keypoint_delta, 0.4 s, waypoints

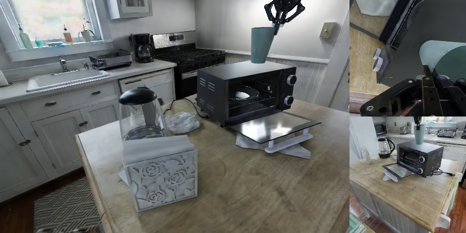R 373 45 702, -12 99 9, -77 -15 62, 4. Camera 390, -3 48 88, 100 6 0

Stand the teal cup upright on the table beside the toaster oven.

R501490476499499500506501495
